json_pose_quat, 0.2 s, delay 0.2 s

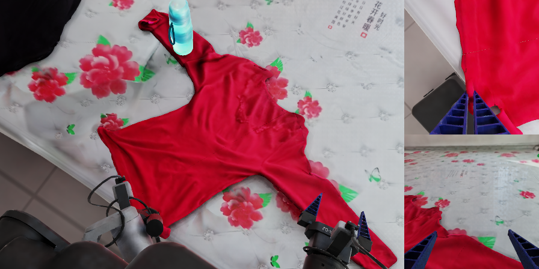R 445 -217 167, 95 14 -27, 14 -99 -1, 103. L 156 200 30, 18 25 -95, 79 -61 -1, 10. Camera 143 -14 1185, 25 16 -95, 54 -84 0
{"right": {"position": [0.445, -0.217, 0.167], "rotation": [0.048, -0.796, -0.054, -0.602], "gripper": 0.103}, "left": {"position": [0.156, 0.200, 0.030], "rotation": [0.074, -0.886, -0.436, -0.136], "gripper": 0.010}}

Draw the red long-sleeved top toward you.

{"left": {"position": [0.164, 0.171, 0.031], "rotation": [0.066, -0.876, -0.464, -0.114], "gripper": 0.000}}
